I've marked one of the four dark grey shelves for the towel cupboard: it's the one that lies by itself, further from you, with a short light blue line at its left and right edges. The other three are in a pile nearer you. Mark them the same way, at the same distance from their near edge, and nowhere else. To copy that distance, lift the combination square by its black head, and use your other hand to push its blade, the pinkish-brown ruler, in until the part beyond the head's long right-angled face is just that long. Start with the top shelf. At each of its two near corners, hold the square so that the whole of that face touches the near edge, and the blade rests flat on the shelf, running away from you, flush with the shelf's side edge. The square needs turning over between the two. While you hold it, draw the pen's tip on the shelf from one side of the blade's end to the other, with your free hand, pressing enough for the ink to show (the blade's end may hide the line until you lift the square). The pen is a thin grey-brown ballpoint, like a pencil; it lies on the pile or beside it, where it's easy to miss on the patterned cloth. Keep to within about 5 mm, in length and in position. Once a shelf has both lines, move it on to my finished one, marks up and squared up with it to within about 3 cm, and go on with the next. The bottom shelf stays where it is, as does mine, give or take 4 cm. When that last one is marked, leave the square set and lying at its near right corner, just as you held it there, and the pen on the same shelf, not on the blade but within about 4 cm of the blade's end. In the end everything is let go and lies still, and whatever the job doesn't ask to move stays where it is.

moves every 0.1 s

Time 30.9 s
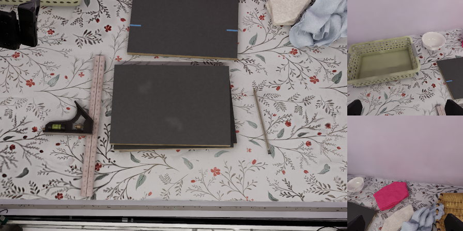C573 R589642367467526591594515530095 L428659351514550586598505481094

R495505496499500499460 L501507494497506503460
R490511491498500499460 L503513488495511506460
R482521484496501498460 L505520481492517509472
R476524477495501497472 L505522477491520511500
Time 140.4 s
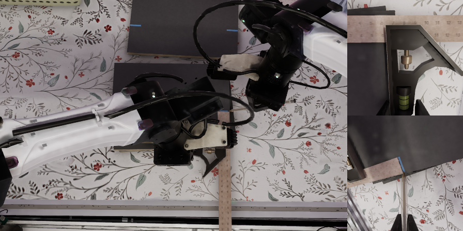C573 R535700316481595476532529590007 L501708298520598500498500400026

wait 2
R502499500
R504497500
R505492501
R506487502
R506481503
R501476505
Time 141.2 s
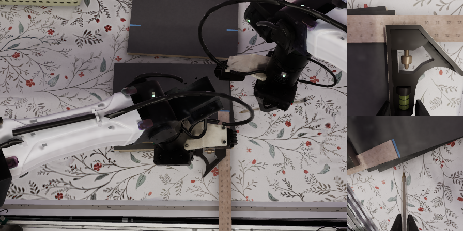C573 R541698316489596475535527590007 L501708298519598500498500400026

R490470508502500507494 L500492497
R485469508503500509494 L501483494
R486473506505500513494 L501470491
R489478504507501516494 L501457490
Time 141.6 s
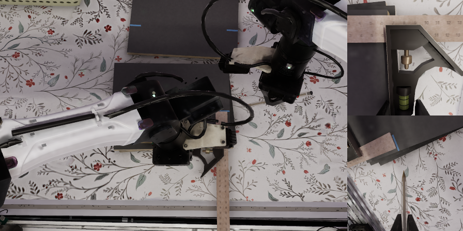C573 R542693317490597476535526590007 L499707297516599500499500400026

R491485503510501520494 L500449492
R491491503513502523494 L502442492501501495490
R487496505515501526494 L497447500502501491490
R483498509517501528494 L490451506502500488490
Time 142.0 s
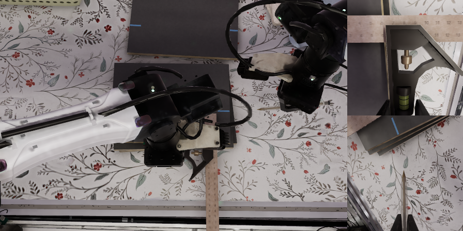C573 R549693314483597483536522591007 L494701295508600498499498400026

R480497513517500528494 L481459513502501487490
R478495515517500528494 L472469517502501488490
R476493516516499526494 L472477520502502489490
R476492515515498525494 L474481519502503489490
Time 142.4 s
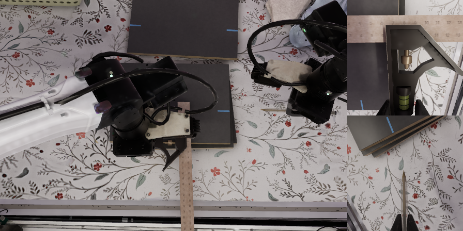C573 R551696313471596494537517592007 L480698300507600498503498400026

R476491514515498525494 L479480518502504487490
R478490513515498525494 L480480518503505486490
R477488513513497522494 L493478514503505485490
R477486514513497522494 L492479515503505486490
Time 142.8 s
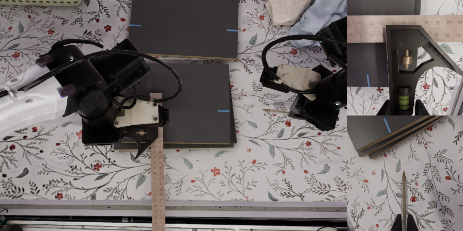C573 R553698313463593502537513592007 L468697304507600498503498400026

R477487514514497523494 L491481515503505486490
R481490510514497523494 L481483516502505486490
R480486511513497521494 L488483514503504487490
R478484513514496521494 L488482516504505487490
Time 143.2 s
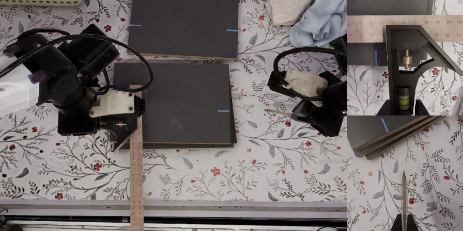C573 R554700313456590508538510592007 L458697308508600498504497400026

R478484514515496522494 L489482515504506487490
R482487511515496523494 L481485516503506488490
R481485511513495521494 L487485514503504488490
R480483513515495521494 L486485515503504489490
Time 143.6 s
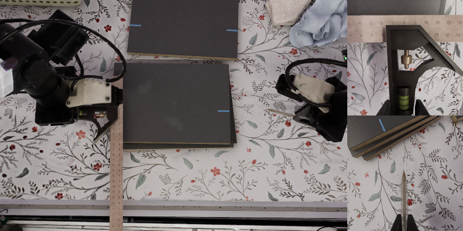C573 R556702313450586514539508592007 L448697313510600498504498400026

R479484513516495522494 L485485514503506489490
R482488510517495522494 L478486515503506489490
R481485511515495520494 L484486512503505489490
R479485514515494519494 L483487512503505490490
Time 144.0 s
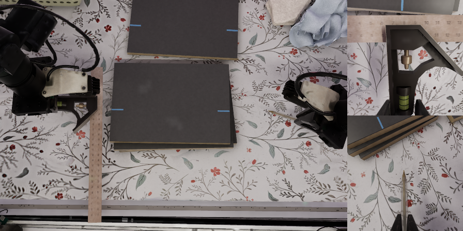C573 R557705312445581520541506591007 L438697317511599498505498400026

R479488515515494519494 L483487512503506490490
R480490512514494518494 L486488510503506490490
R481495511512493516494 L485493511503505490490
R479496513511493515494 L488498510503505491490
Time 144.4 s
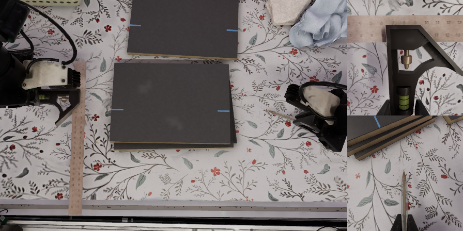C573 R557709313441578524541503591007 L429698320512599498503498400026

R479501513510493514494 L496506507503505491490
R479505510509493513494 L500514508504505490490
R480503510509493513494 L508521508504504490490
R479498512510493513494 L512522509504504490490
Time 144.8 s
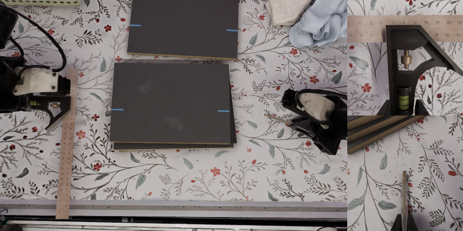C573 R557715313441577524541503591007 L424704319511599496502496400026

R479494512510493513494 L515519512505503490490
R481493510509494512494 L516515512505503490490
R482494507507494511494 L516511512505502490490
R484494504506494510494 L515508511505502490490
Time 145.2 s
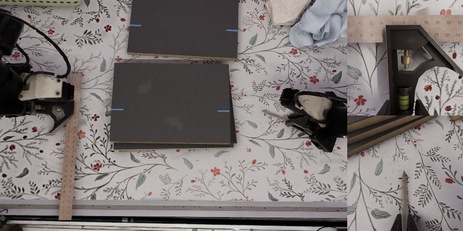C573 R556716315438574526540501592007 L425711319512599497501497400026

R485495503505494509494 L515506510504502491490
R486495501504495509494 L515503509503502491490
R486496501504495508494 L514503509503502491490
R487498501503495508494 L514503508503502491490
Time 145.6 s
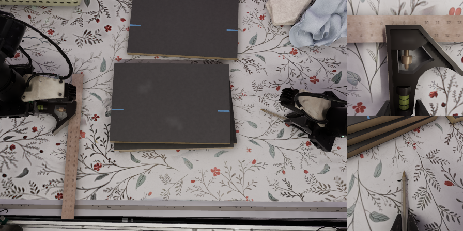C573 R555716315437573527539500592007 L425713320512599498500498400026

R487500500503495508494 L514504506503502491490
R488500500502495507494 L513503506502502491490
R488499499502495507494 L512502505502502492490
R489499498501495506494 L512502505502502493490
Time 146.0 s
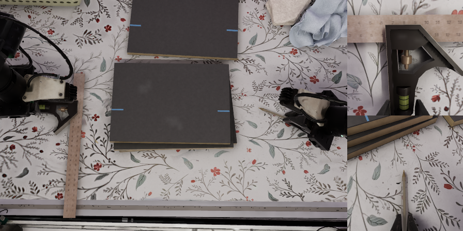C573 R555717316436571528539499592007 L426714321514599499500499400026

R490499497501496506494 L511501504502501493490
R490499497501496506494 L511501504501501493490
R490499497501496506494 L511501504501501493490
R491498497501496505494 L510500504501501494490
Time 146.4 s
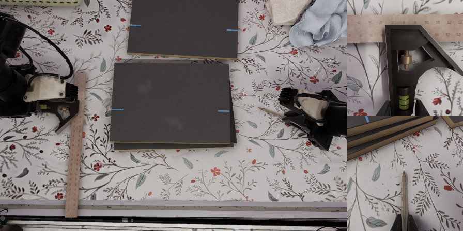C573 R554717316435570528538499592007 L426715321516599499500499400026

R492498497500496505494 L509500503501501495490
R492498497500496505494 L507499503501501496490
R493498497500497504494 L505498502501501497490
R494498497500497503494 L504498501
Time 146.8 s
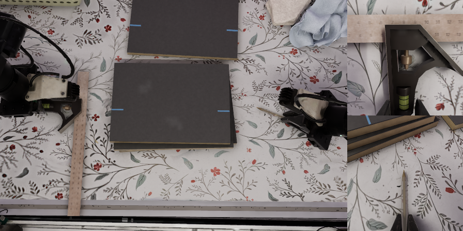C573 R554717316433569527537500593007 L428715322518598500500500400026

R495498497500498502494 L503497500
R495497498 L502497500
R496498498 L502498500
R497498499 L501498500
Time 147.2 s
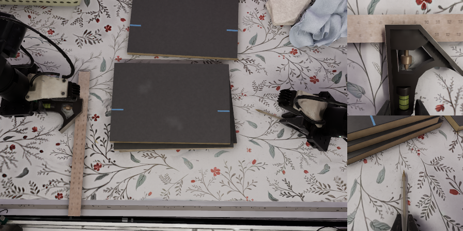C573 R553717315432569526536500593007 L428715322519598499499500400026

R498498500 L500498500
R499498502 L500498501
R500498502
R500498502
R500498502
R500498502
R500498502
R500498502
R500498502
R500498502
R500498502
R500498502501500501514 L500498500500500500521
R500498502501500501514 L500498500500500500521
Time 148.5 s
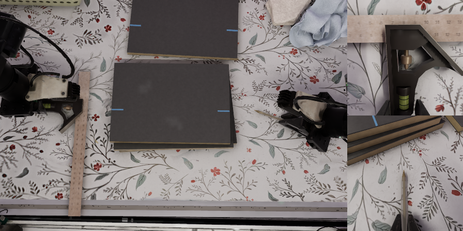C573 R553717315432568526536501593014 L428715322520598499499500400035

R500498502501500501512 L500499501500500500519
R500498502 L498500502
R500498502 L497501502
R499498502 L497501502
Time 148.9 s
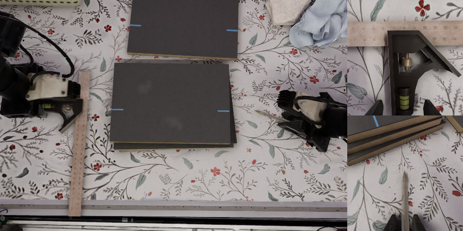C573 R552717315431568525535501594020 L429714322522598500499500400045

R499499502 L497502502
R499491502 L497490501
R500483502 L497479500
R498473501 L499467499500499501500
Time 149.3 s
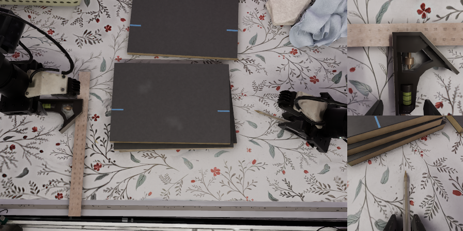C573 R552715315431568525535501594020 L429711323522598500499501400045

R497464502 L500460498500498500500
R492466505497504501500 L505467496498491498495
R490473504492509501500 L511477494495485495495
R487485503488513502520 L516490492492479492500
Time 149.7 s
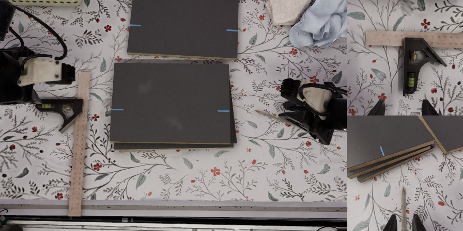C573 R550705316430566527537502593023 L430701324523597503506502400041

R487492505486516502520 L521495493490476490500
R488493509486519502512 L525495497492474488500
R487491514488521502500 L526495499493473488500
R487491516488521502500 L527495502494473487500
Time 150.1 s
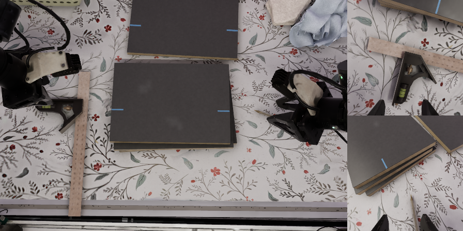C573 R545703316431567527548516586039 L435699323530595502527494404041

R487492516488522502500 L527496502494473486500
R488491518489522502500 L527498501494472486500
R487492518489522502500 L526499500493472486500
R487493518489522502500 L527498501493472486500
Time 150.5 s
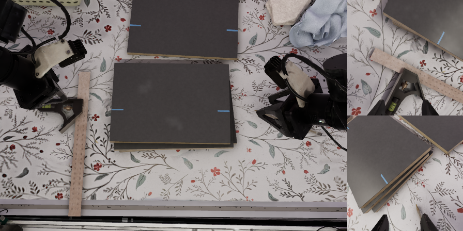C573 R540701318434569530561527575039 L442698324539592507549486414041

R487494517488522502500 L527497503494472486500
R487494517488522502500 L527498504494472486500
R488494516488522501500 L526498504494472486500
R488494516488522501500 L526497505495472486500
